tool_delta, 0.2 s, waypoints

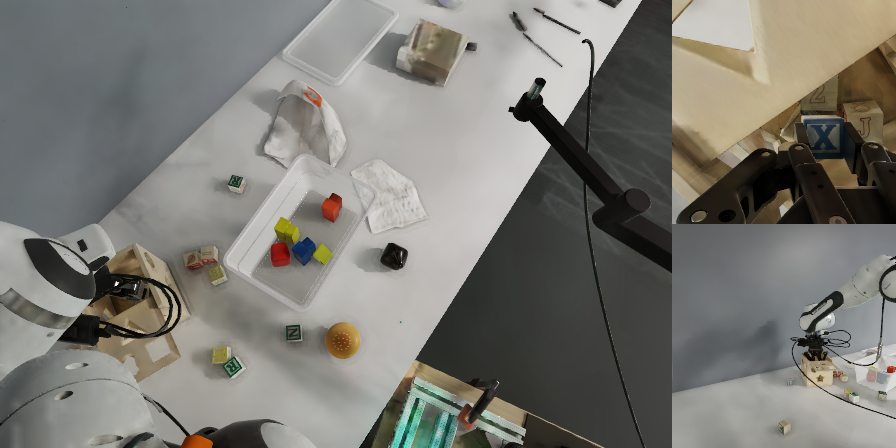R -405 763 165, 13 99 4, -98 13 12, 29. Camera 845, 0 93 38, 100 0 0

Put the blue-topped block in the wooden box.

R501499498500500499471
